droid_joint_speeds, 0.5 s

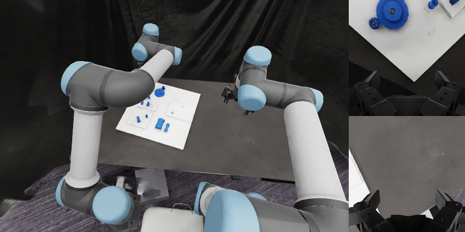R joints -193 -105 116 -102 -93 23, 398 -214 269, 2 -6 -100, -58 -81 4, 85. L joints -195 -48 71 -108 -85 135, 738 212 89, -6 11 -99, -49 86 13, 85. Camera -87 49 963, 52 0 -85, 4 -100 3

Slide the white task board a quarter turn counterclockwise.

[0.81, 0.70, 0.00, -0.93, -0.22, 0.42, 0.00, 0.00, 0.00, 0.00, 0.00, 0.00, 0.00, 0.00]
